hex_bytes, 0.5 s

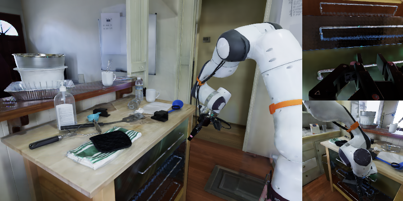R 243 517 992, -51 86 2, -41 -22 -88, 33. Camera 430, 0 28 96, 100 -1 0

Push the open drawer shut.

done
